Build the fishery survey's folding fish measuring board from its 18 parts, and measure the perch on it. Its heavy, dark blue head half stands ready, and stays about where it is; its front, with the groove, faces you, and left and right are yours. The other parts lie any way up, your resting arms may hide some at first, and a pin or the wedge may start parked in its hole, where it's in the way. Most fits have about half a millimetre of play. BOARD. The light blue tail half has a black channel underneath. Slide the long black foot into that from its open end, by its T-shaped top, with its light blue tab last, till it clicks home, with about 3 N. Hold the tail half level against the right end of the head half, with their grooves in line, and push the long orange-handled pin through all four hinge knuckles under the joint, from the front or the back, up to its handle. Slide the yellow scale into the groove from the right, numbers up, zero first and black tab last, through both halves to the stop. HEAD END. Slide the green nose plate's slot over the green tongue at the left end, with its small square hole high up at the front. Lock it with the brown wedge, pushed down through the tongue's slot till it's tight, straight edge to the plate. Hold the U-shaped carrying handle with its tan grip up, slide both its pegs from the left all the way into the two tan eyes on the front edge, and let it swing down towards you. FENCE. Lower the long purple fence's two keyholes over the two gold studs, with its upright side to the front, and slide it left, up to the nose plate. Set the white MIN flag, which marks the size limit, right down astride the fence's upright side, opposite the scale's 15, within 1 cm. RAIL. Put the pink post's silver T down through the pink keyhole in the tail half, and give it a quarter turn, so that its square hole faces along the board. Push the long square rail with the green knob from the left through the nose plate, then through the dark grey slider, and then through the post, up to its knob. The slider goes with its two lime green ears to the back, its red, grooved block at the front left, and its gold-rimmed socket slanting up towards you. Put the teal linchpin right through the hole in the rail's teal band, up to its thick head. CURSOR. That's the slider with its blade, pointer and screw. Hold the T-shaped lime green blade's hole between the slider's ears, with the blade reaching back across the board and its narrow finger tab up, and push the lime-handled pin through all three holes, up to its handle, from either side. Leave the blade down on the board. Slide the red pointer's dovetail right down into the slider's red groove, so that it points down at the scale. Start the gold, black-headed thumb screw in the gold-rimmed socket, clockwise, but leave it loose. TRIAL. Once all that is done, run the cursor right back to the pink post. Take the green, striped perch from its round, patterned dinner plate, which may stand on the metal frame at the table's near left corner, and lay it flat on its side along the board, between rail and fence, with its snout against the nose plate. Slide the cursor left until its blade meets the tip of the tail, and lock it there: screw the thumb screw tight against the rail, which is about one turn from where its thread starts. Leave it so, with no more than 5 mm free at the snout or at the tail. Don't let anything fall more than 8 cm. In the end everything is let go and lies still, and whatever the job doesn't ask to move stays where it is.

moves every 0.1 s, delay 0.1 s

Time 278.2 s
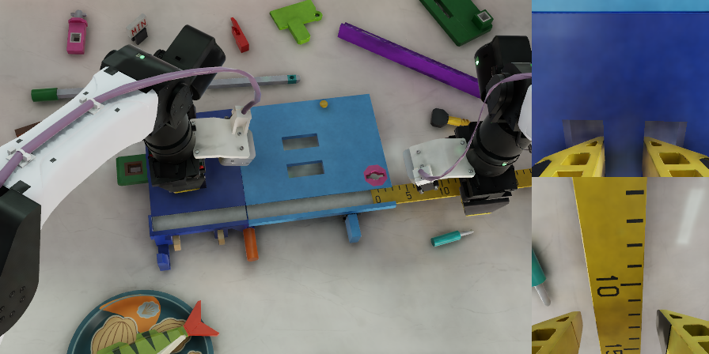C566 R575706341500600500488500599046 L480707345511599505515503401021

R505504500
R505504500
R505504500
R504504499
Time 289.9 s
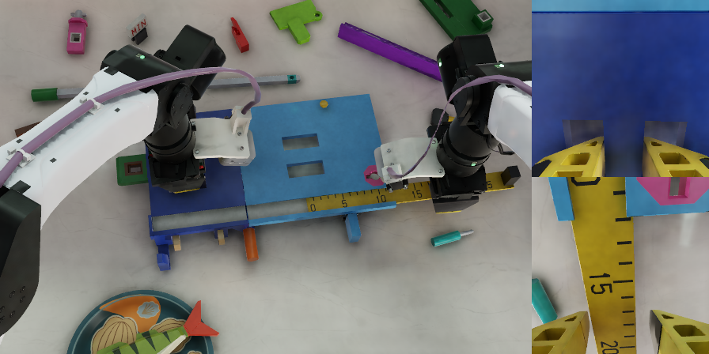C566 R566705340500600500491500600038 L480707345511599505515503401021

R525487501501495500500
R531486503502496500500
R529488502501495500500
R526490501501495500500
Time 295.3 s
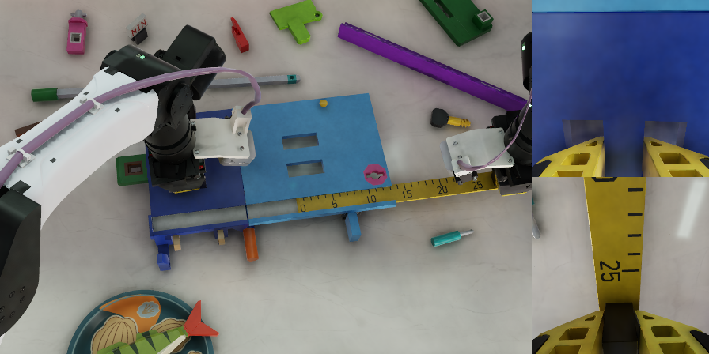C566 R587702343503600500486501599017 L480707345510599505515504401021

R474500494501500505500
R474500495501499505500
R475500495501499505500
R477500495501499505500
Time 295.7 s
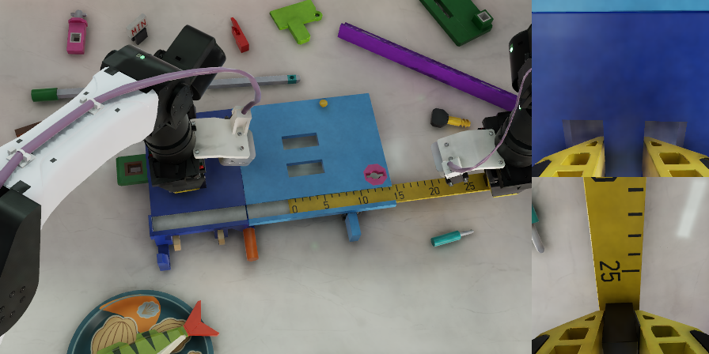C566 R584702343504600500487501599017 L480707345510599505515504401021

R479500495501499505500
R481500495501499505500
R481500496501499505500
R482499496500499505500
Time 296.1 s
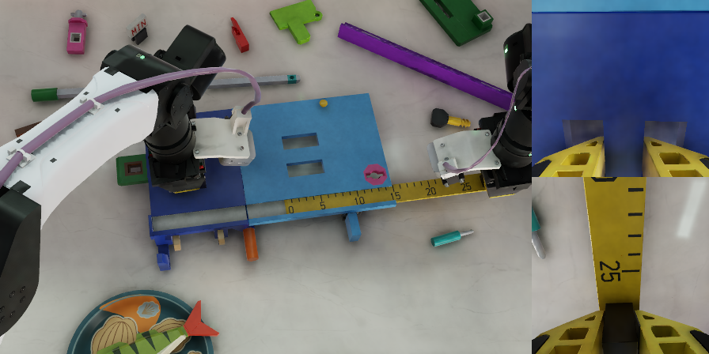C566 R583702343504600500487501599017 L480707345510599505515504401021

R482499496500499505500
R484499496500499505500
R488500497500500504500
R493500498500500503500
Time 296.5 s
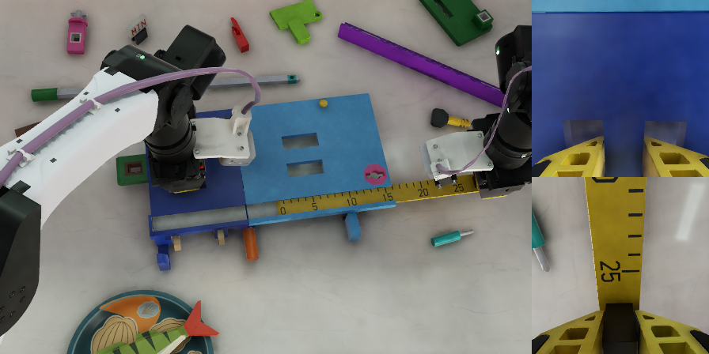C566 R580702342502600500486500599017 L480707345510599505515504401021

R498500499
R500499499
hold
hold
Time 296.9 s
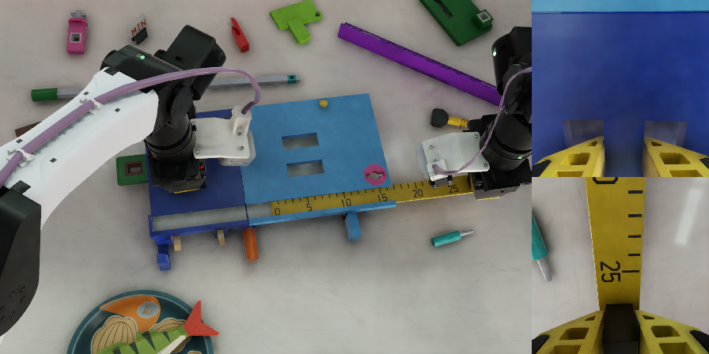C566 R578702342500600500486500599017 L480707345510599505515504401021

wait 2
R502499499
R502499499
R502499499
R502500499
R502500499
R496500499
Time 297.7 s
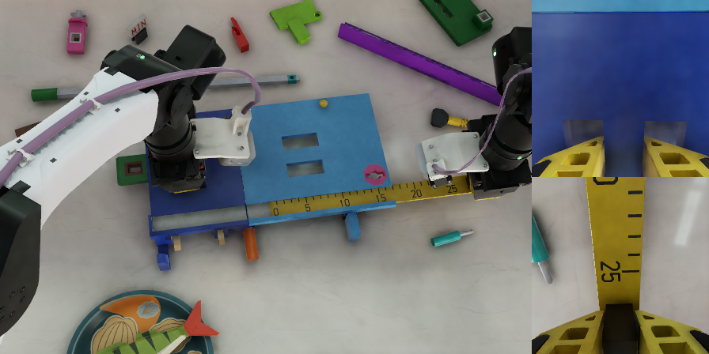C566 R578702342499600500486499599017 L480707345510599505515504401021

R489500499
R483500498
R481501497
R487501498
R490501498
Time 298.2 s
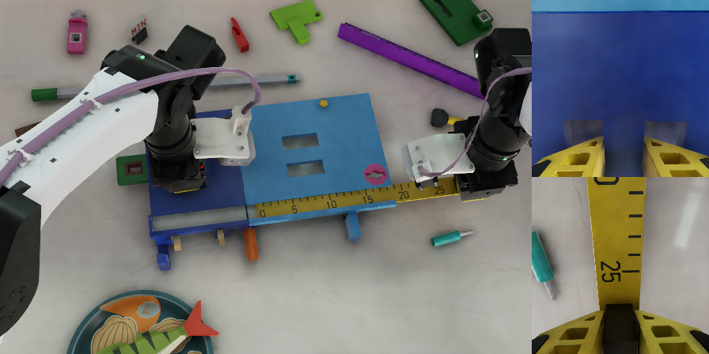C566 R573702341499600500486500599017 L480707345510599505515504401021

R491501499
R490501499
R492501500
R493501500
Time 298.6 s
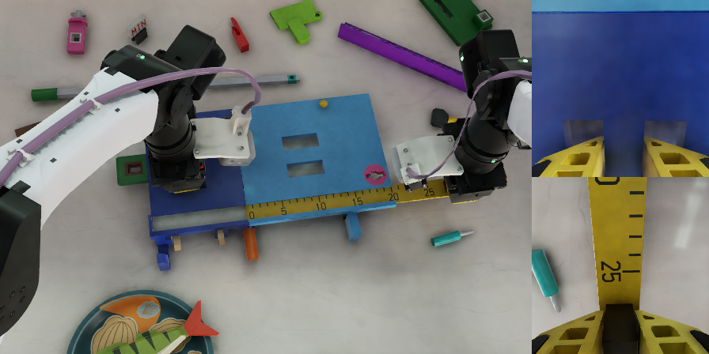C566 R569702340499600500486500599017 L480707345510599505515504401021

R493501500
R492501500
R492501500
R495501500
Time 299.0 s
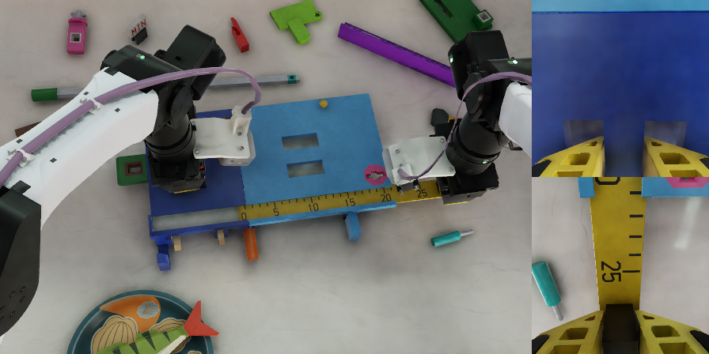C566 R567702340499600500486500599017 L480707345510599505515504401021

R498501501
hold
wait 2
R495500500501500500500
R490500498
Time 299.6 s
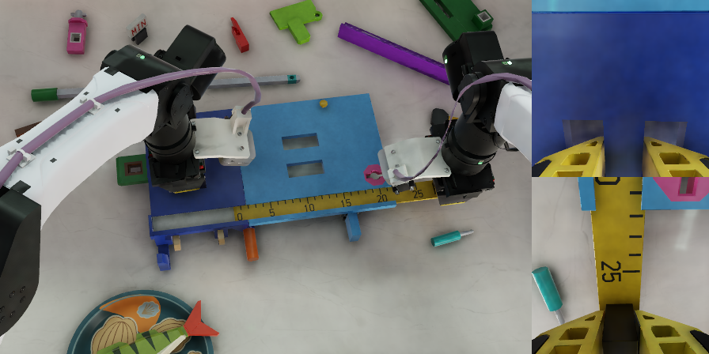C566 R566702340499600500486500599017 L480707345510599505515504401021

R485500498
R482500498
R482500499
R483500499
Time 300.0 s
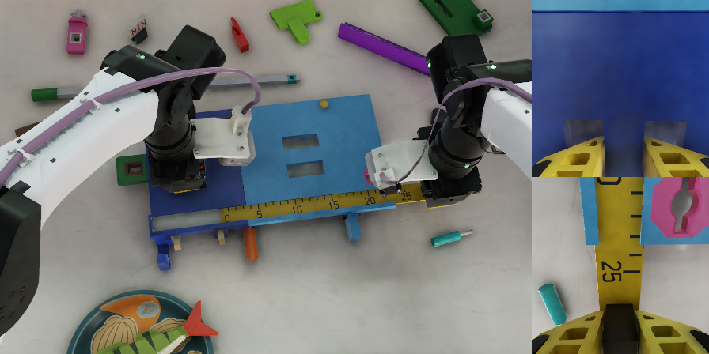C566 R561702339499600500485500599017 L480707345510599505515504401021

R489500500
R491500500
R491500501
R491500501
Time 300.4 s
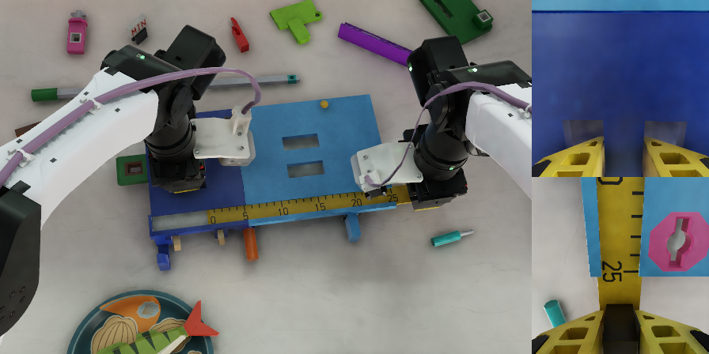C566 R557702338499600500485500599017 L480707345510599505515504401021

R492500501
R493500501
R492500501
R491500501
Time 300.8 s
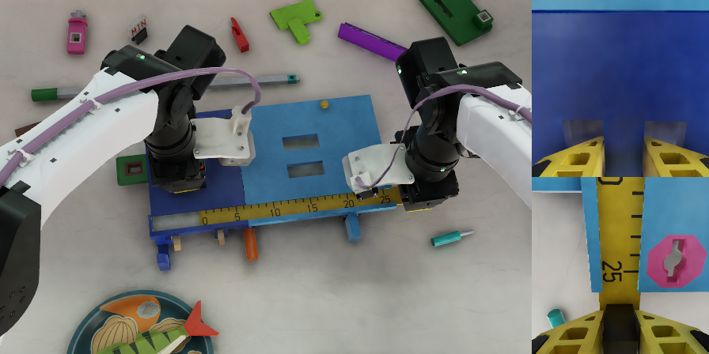C566 R554702337499600500485500599017 L480707345510599505515504401021

R493500501
R495500502
R496500502
R496500502
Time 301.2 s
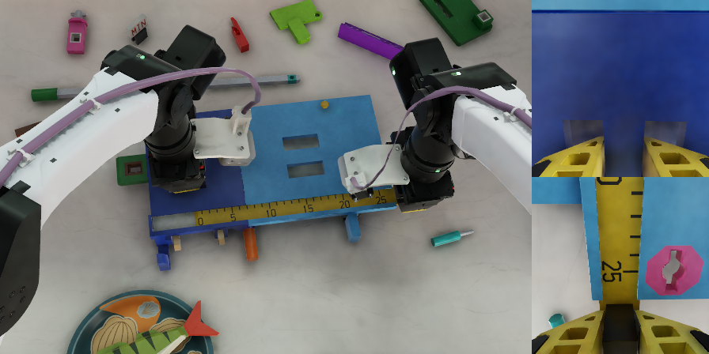C566 R553702337499600500486499599017 L480707345510599505515504401021

R496500502
R497500502
R497500502
R497500502
R497500502
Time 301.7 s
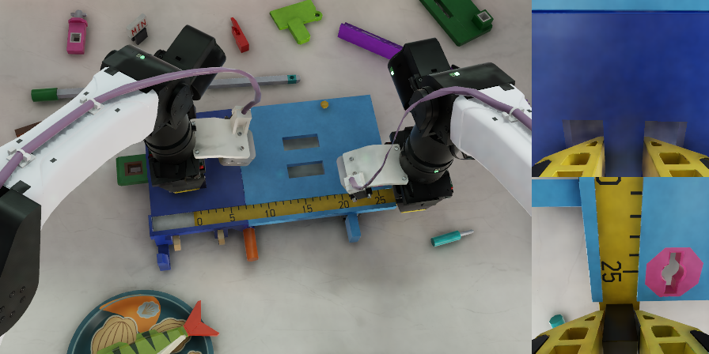C566 R553702337499600501486499599017 L480707345510599505515504401021

R498500502
R498500502
R500500502
R501500502
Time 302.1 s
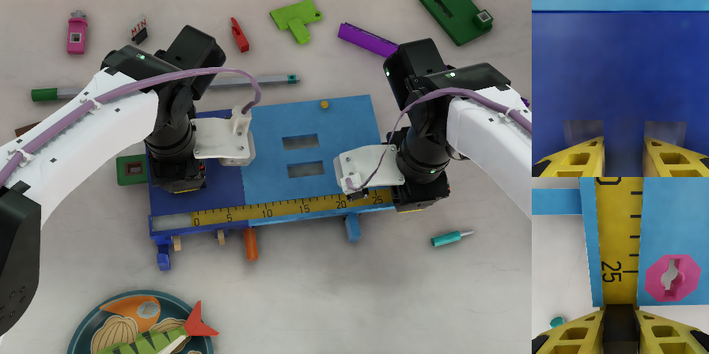C566 R552702337499600501486499599017 L480707345510599505515504401021

R501501502
R501501502
R502501501
R502501501
R502501501
R502501501
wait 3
R495500499
R490500498
R485500497
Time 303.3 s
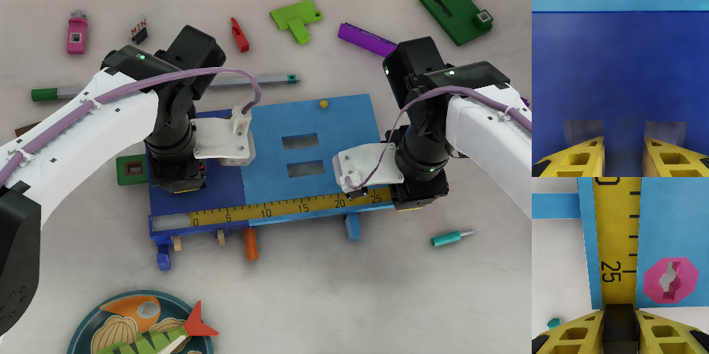C566 R551702338499600501486499599017 L480707345510599505515504401021

R481499497
R477500496
R478500496
R484500497
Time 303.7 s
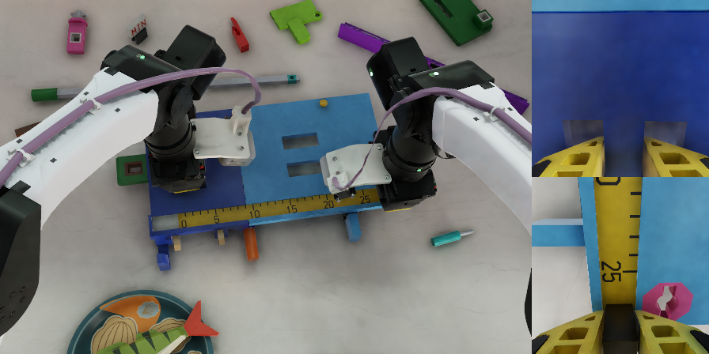C566 R547702337499600501485499599017 L480707345510599505515504401021

R485500497
R485500497
R485500497
R487500497
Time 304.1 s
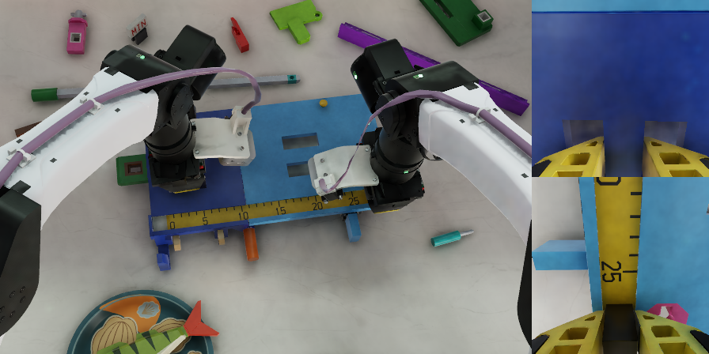C566 R543702336499600501485499599017 L480707345510599505515504401021

R488499498
R488500498
R487500498
R488499498
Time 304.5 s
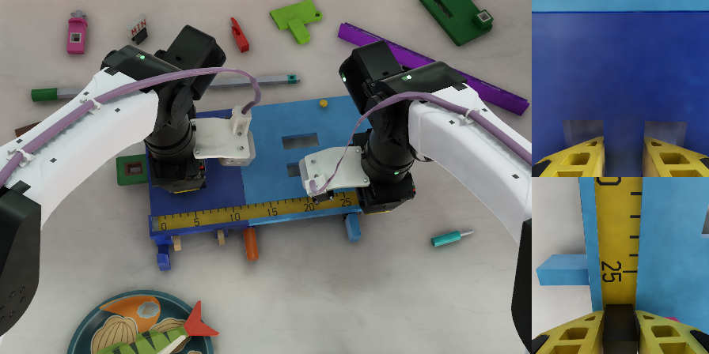C566 R541702336499600500485499599017 L480707345510599505515504401021

R491500498
R494500498
R495500499
R495500499
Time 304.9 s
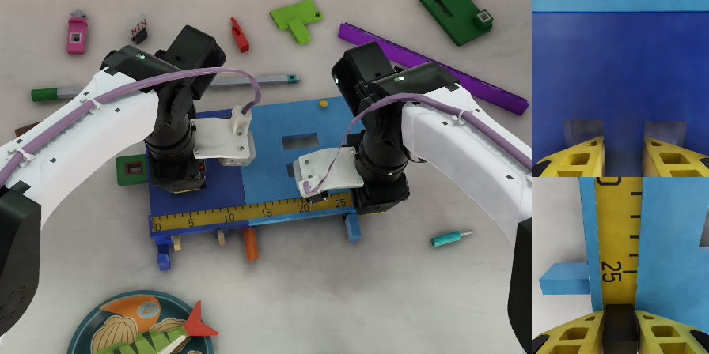C566 R539702336499600500485499599017 L480707345510599505515504401021

R495500499
R496500499
R496500499
R496500499
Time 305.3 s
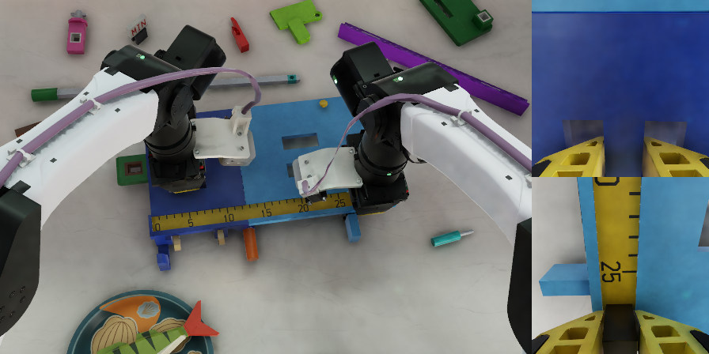C566 R539702336499600501486499599017 L480707345510599505515504401021

R496500499
R496500499
R496500499
R497500499
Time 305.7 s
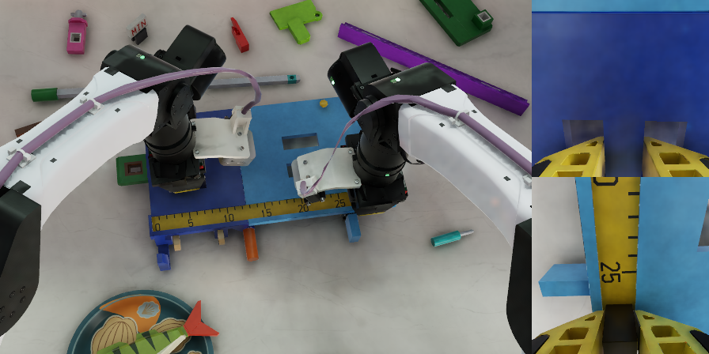C566 R539702336500600501487499599017 L480707345510599505515504401021

R497500499
R497500500
R497500500
R497500499
R497500500
R497500500
R497500500
R497500500
R496499499
R494499499499499503500
R494499499499500503500
R494499499499500503500
R494499499
R494499499499499503500
R494499499
R494499499
R494499499
R495500499
R495500500
R495500500
R495500500
R495500500
R495500500
R498500500500500503490 L501500500500500500514
R501500501 L501500500500500500506
R501500501499500503514 L499493500500500500505
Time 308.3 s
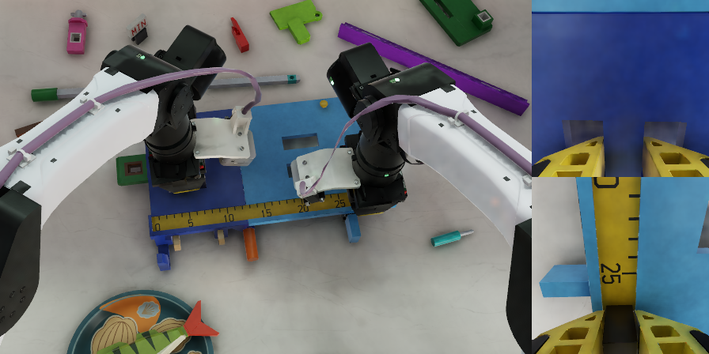C566 R539702336500600501486499599017 L480706345510599506515505401026

R501500501500500503514 L496487499
R502493502500500501511 L492476499
R516488506502501495500 L490464499
R524477508503503492500 L488453500
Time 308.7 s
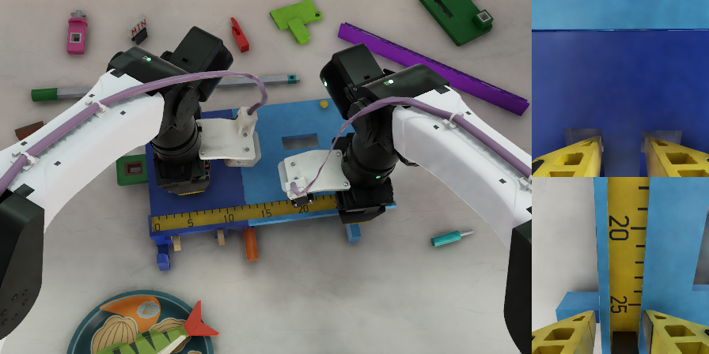C566 R532701334489599498484500599029 L481705345510599506514505401027

R529471504501503490500 L486446501
R532472499500503488500 L485456500
R534477497500503488500 L484467499
R536484495499503487500 L483475498
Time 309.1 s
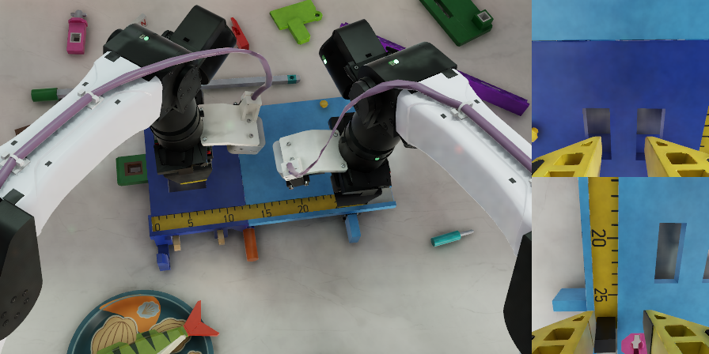C566 R530693337487599500484498599030 L482698345510599505514504401027

R535485496500503488500 L485475501
R534484499501503488500 L486475503502498498500
R534484500502503488500 L487475504502498498500
R534484500502503488500 L490476504503499498500
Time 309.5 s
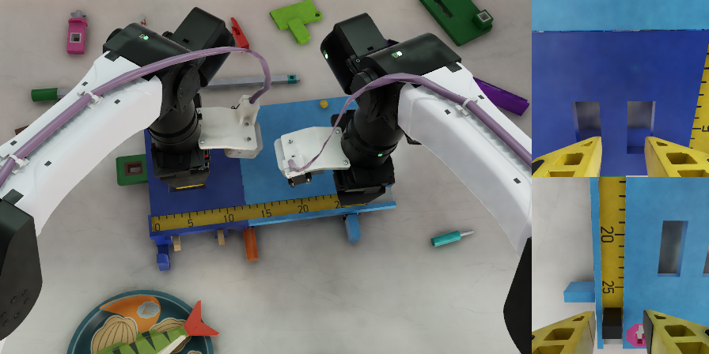C566 R530691336487599498484500599030 L481697343509600503514501401027

R534486500502503488500 L491479506503499498500
R534489500502503488500 L493488505
R534491500502503488500 L496497502
R534493500502503488500 L499504500
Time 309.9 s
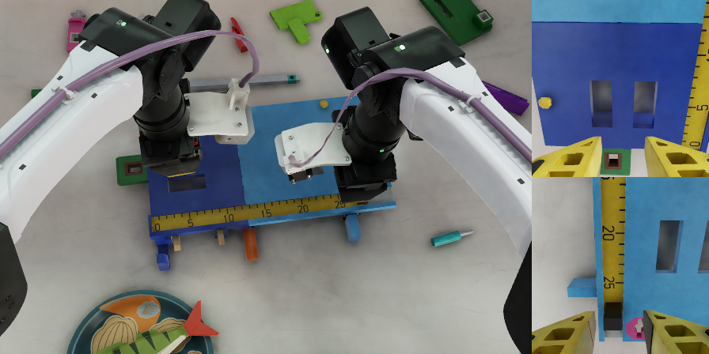C566 R530688335488599498484500599030 L479690344511599506516504401027

R534493501503503489500 L501504499
R531493502504502489500 L501504500
R528495504504502489500 L501504500
R523500503502502490500 L501504500
